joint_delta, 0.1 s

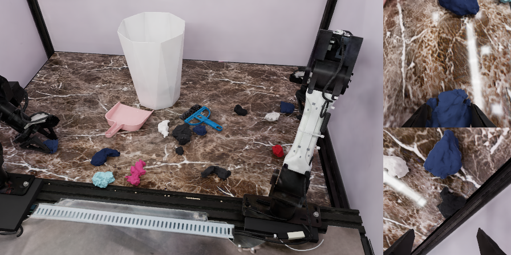R joints -16 118 94 -64 -4 -59, 383 -518 77, 6 6 -100, 64 -77 0, 78. L joints 7 81 28 -42 36 99, 163 316 20, -1 -61 -79, -100 1 1, 51. Camera -486 -221 767, 72 9 -69, 12 -99 0

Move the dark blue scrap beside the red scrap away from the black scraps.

R501500500500498500501 L497497500495500497493
